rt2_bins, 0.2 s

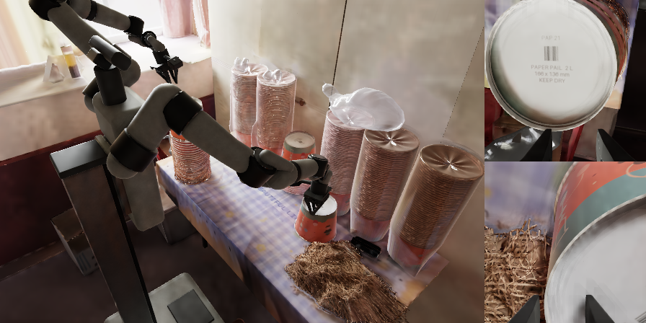R 497 -301 143, -11 -4 -99, 95 29 -12, 24. L 311 337 471, 20 -16 -97, -98 -9 -19, 23. Camera -225 -815 991, 49 64 -59, 79 -61 0

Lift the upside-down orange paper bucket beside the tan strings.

0 128 128 127 128 128 128 186 128 128 128 128 128 128 187
